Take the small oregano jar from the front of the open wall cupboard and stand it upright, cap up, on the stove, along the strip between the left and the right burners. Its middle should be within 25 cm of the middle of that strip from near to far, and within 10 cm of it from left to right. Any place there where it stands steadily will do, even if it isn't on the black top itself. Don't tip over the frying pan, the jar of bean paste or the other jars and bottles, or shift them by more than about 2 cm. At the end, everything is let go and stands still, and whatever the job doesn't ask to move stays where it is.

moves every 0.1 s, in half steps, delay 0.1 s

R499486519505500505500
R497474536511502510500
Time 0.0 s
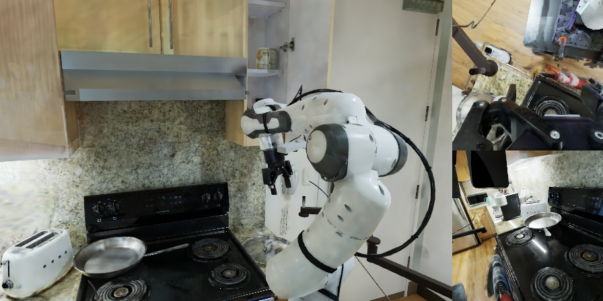C509 R548584511521597486428506431088e565523406

R494446574521502519500
R492422605530504529500
R490400632538504536500
R491386649541504539500
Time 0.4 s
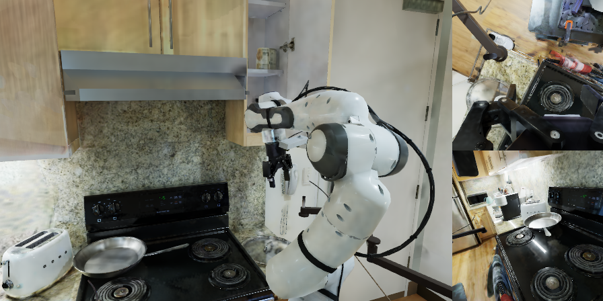C509 R548576523509600500426507434088e566523407

R489382658541502541471
R486380663543502541471
R484380665543502541474
R484380665543502539484
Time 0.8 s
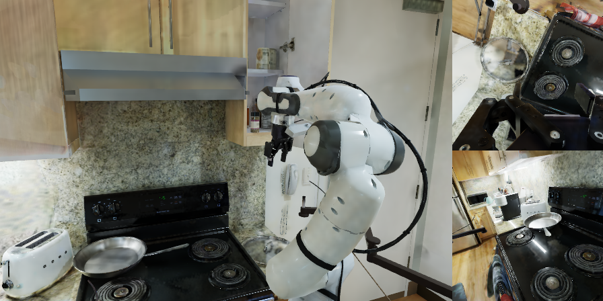C509 R547559545488596524422506437066e565522413

R485380667543502539493
R487378666544502536500
R487378668544502536500
R487378668546504536500
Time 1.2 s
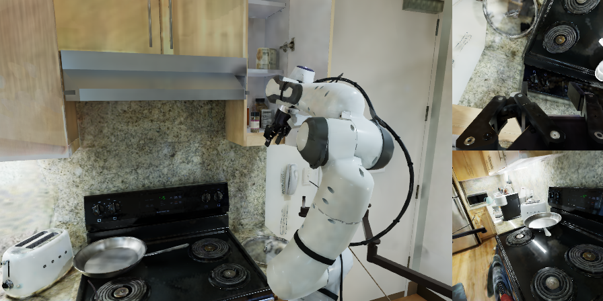C509 R545542568468583545420502440059e563521422

R490382664543504532500
R491386657543504530500
R492404632535504522500
R493420609529502515500
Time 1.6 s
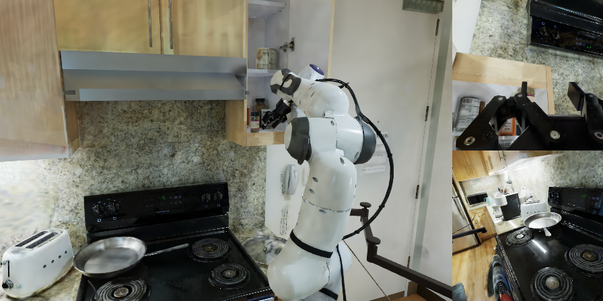C509 R543526588454564562418497442059e558522433

R494446574520502507500
R497464546513500501500
R501478527508500498500
R502482516506500499500
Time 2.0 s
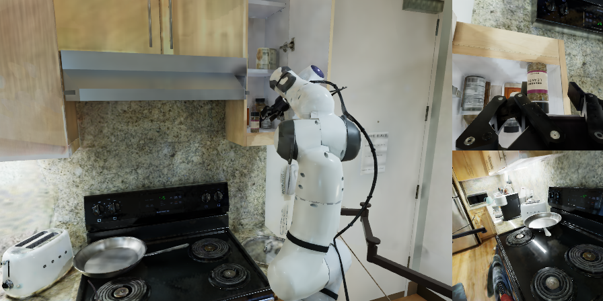C509 R542522596453558566418498443059e554523440

R503484512
R502486510
R502490510
R501496506
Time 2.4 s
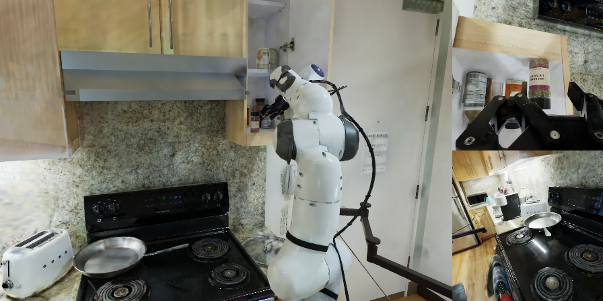C509 R543520597453557567418499443059e554523441

R499500504
hold
hold
hold
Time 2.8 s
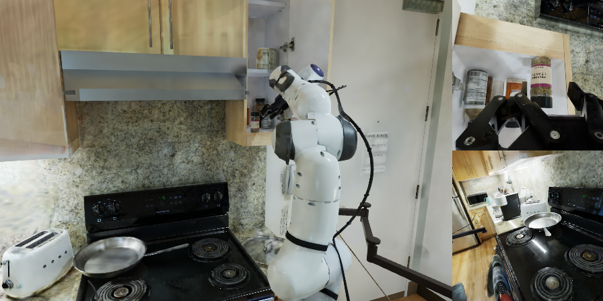C509 R542520598453557567418500443059e553523442

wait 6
R490506511
R482514525
R471526547
R463534567
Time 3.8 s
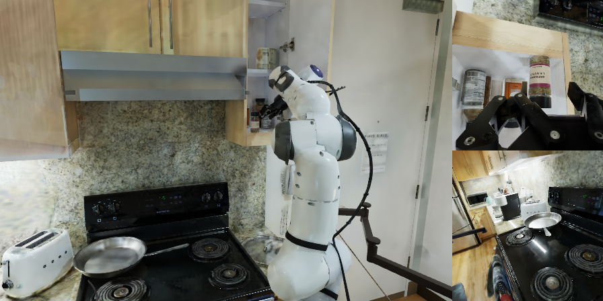C509 R540521599452557567418498442059e552524444

R462534576
R464530579500504494500
R477520570500504494500
R487510561503504495500
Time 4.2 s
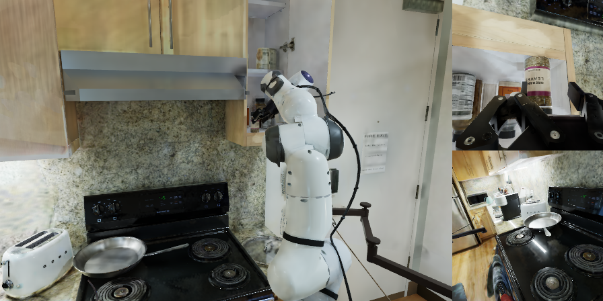C509 R532526608451557566419498441059e547526451

R496504549
R499500537
R503498528
R504498524
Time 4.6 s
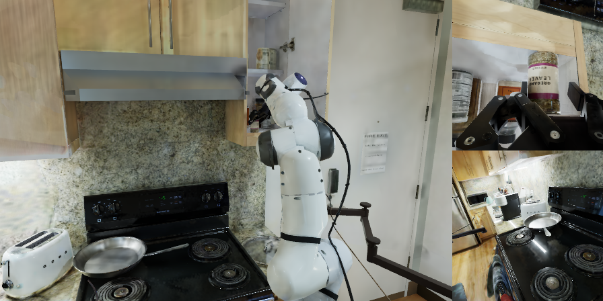C509 R530526613452557567419500442059e544529457

R506500517
R507502513
R509502510
R508502508
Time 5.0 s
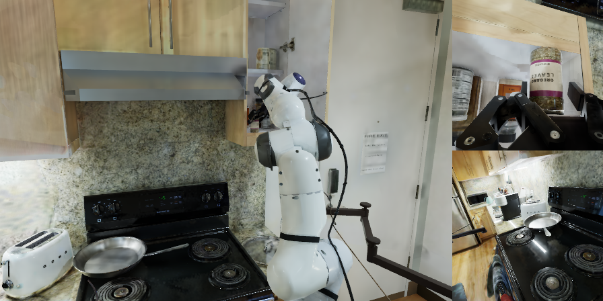C509 R530526615453557567418501442059e544530459

R510504506
R508504506
R503502503
hold
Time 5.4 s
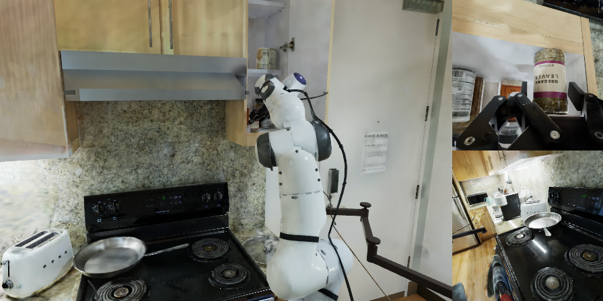C509 R531527615453557567418501442059e544530459

hold
R498498500498502500460
R500500500498502500460
R502500500500500500460
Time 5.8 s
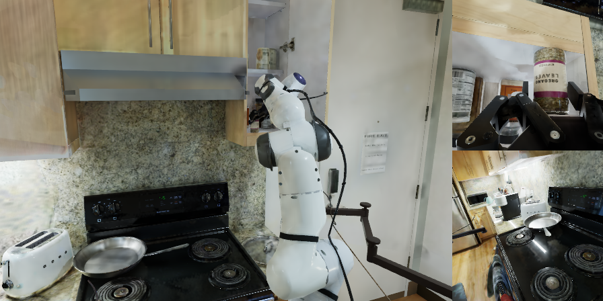C509 R530526616453557567418500443047e544530460

R502502500500500500460
R502502500500500500460
R502502500500500500460
R502502500500500500460
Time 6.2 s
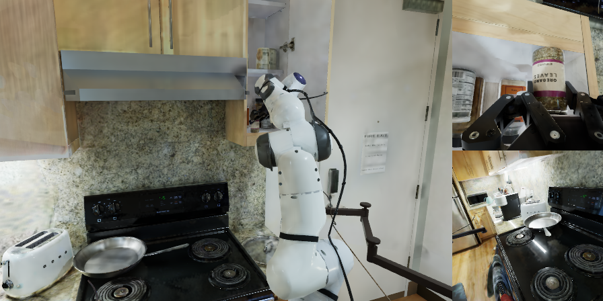C509 R531526616453557567418500443045e544530460

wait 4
R500488498
R500474498
R500474498
R498478500
R497484503
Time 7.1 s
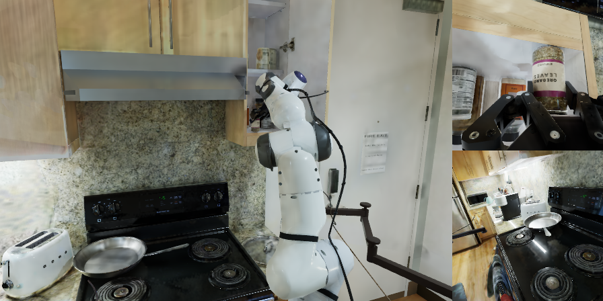C509 R531524615453557567418500443045e544530460

R497490505
R497492505
R497492503
R496492501
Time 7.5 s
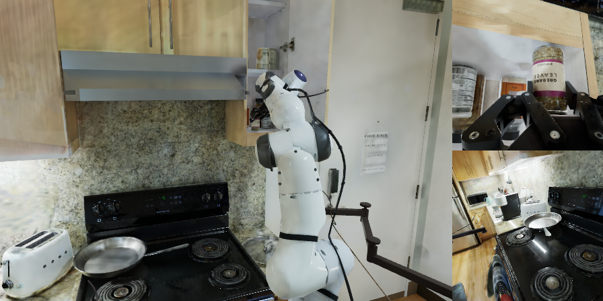C509 R531524615453558567418500443045e544531461

R498494500
R500496500
hold
hold
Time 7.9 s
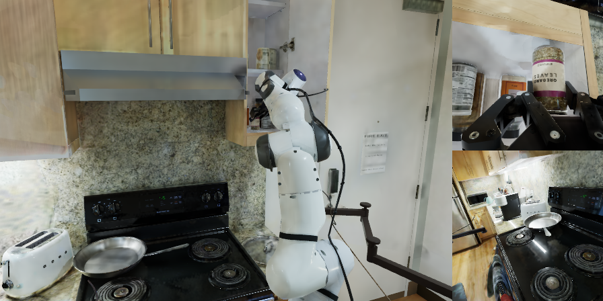C509 R531523615453557567418500443045e544531461

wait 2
R507498480
R515498461
R530496422
R541496386
R530508368
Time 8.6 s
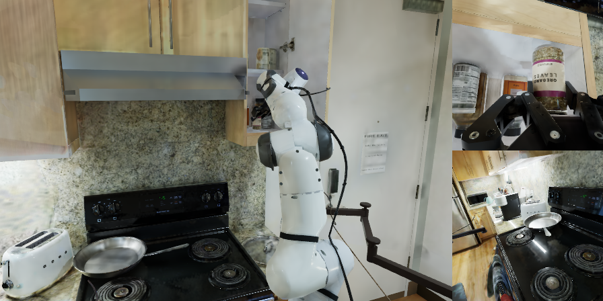C509 R535521611455558568417501444045e547528455

R514526362499494504490
R478562372499488504490
R448592385499482504490
R417624391499476502490
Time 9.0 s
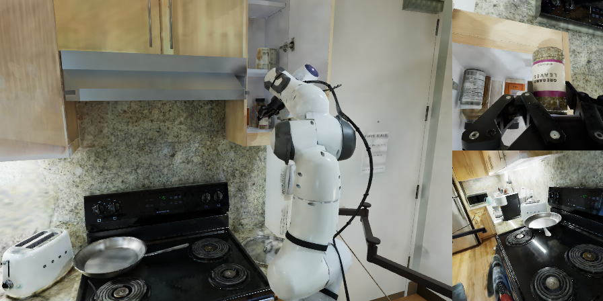C509 R538523596453558567418500443045e554523439

R399644396500472500490
R392654393503470497490
R391656389505470497490
R391654387506470499490
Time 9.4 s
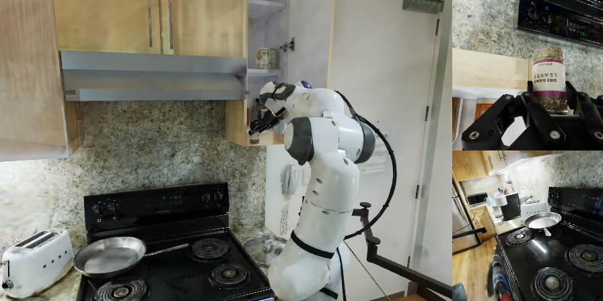C509 R524542586446559560424498435045e560521428

R392652385506468499490
R392648385506468500490
R394646385506470500490
R395646386506470500490
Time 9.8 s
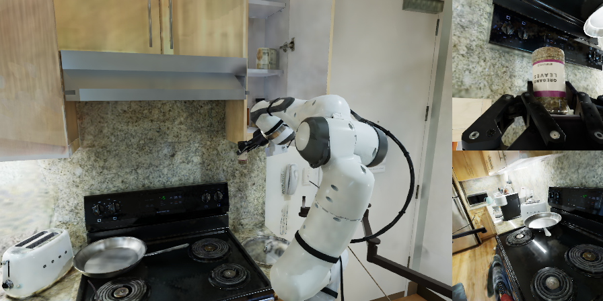C509 R509563573439559553434498425045e565522423

R395646386506470500490
R395644388506470500490
R398644390506470500490
R400644391506470500490
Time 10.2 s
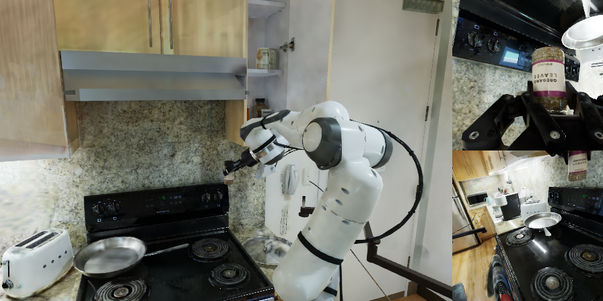C509 R493583561432558545444498417045e567522422

R402646393506470499490
R404646392506470499490
R405648396505472497490
R406650398505472497490
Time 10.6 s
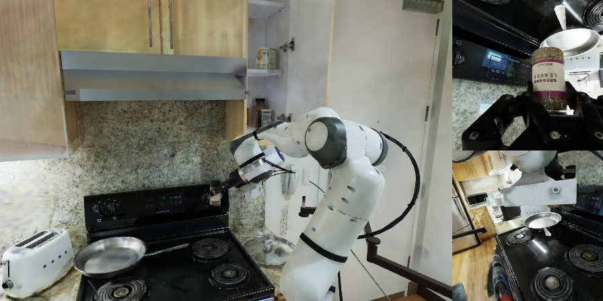C509 R478602548425556536455497411045e567522428

R407654402505472495490
R409658403504472493490
R410660405504472491490
R415666410504470491490
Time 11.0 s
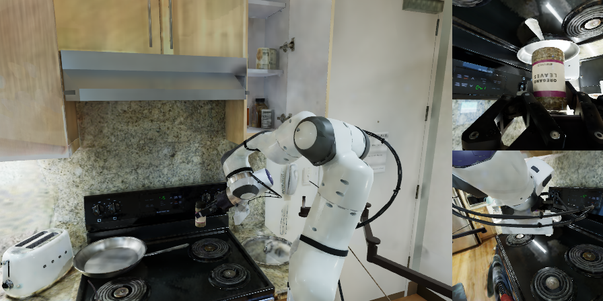C509 R463621536420554527466497406045e558522435

R421674415506470490490
R437686431505476488490
R451696444505482488490
R470690462505488486490
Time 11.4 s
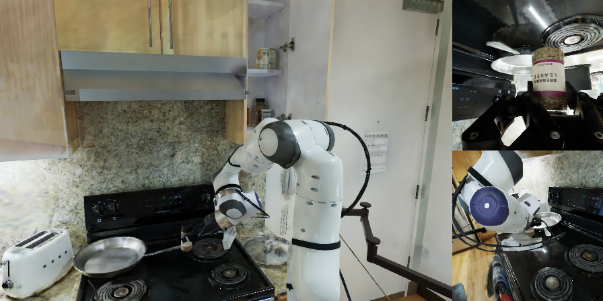C509 R451642525417553518477496403045e535525440

R485682473505490486490
R497654482505492486490
R505628488505494488490
R510596491504496491490
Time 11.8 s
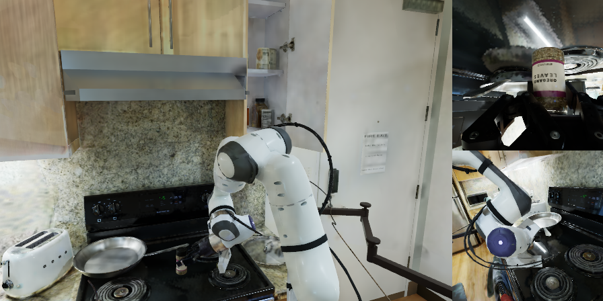C509 R447665523418555516479498402045e512533443

R512572489504496493490
R511552487503496495490
R513540484503496495490e468522496
R512530482503498495490e475516490
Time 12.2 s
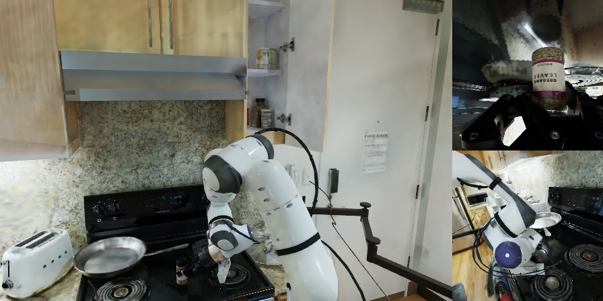C509 R447673524418556516480498402045e503539446

R514526482503498495490
R513520480504496493490
R513514480504496493490
R513508480505496495490
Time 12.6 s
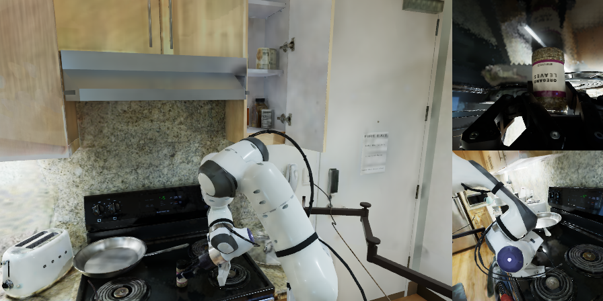C509 R447675524418556516479498402045e501541446

R515508478503498495490
R515508478502498493490
R514508476502498493490
R514508476502498493490
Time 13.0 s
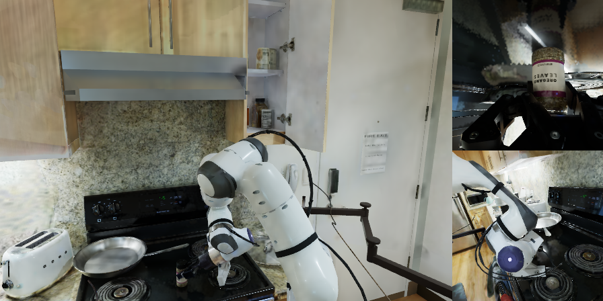C509 R447675524419556516480499402045e500541446

R513508480
R514508484
R513506486
R512506489
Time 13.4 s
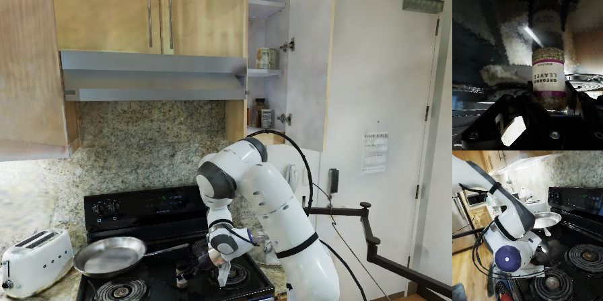C509 R448675523419556516481501402045e500541444

R510506491
R507506494
R505506495
R503506497
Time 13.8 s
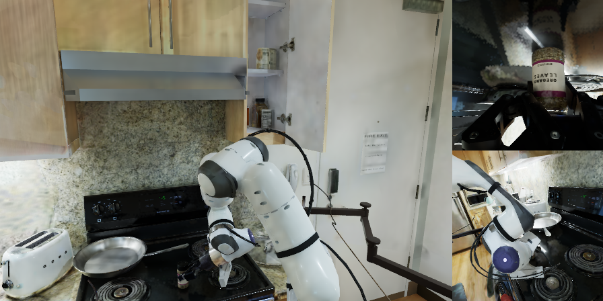C509 R448675522419557517480500402045e501540444

R501506498
R501506498
R501506498
R501506498
R501506498
R501506498
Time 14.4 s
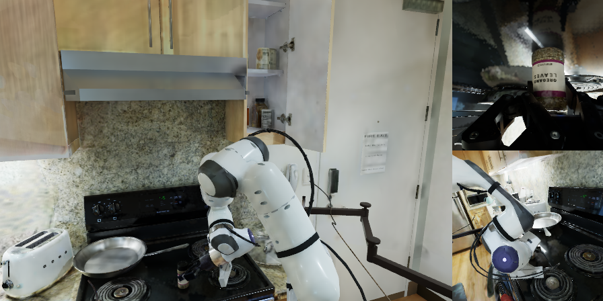C509 R449676522420557517480501402045e501540444

R501506498
R501506498
R501506498
R501506498498498500519
R501506498498498500519
R501506498498498500519
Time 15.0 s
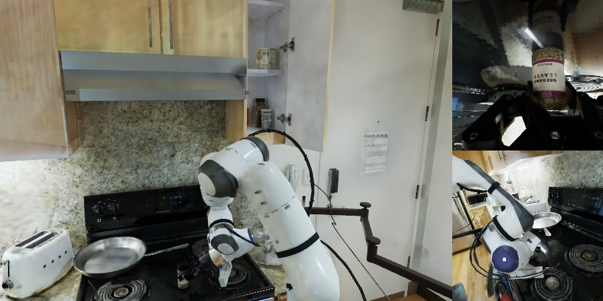C509 R449676521420558516480500402051e501540444

R497500503499498502513
R490490511
R489486515
R489484513
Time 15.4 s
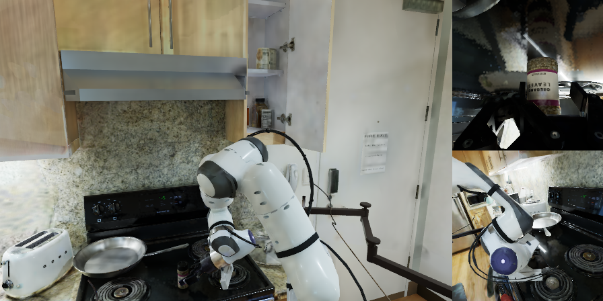C509 R450678520421559516481500402064e500541444

R490488511
R493492506
R496496501
hold
